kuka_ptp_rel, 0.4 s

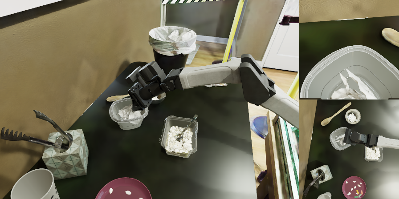R joints -1 153 131 -17 0 0, 667 -13 107, 78 -1 -63, -2 -100 0, 21. Camera 362 541 641, 31 -73 -61, -92 -39 0

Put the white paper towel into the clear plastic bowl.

PTP_REL {A1 0.01, A2 -12.29, A3 -12.35, A4 -2.63, A5 -0.09, A6 0.14}
GRIP(74.0)
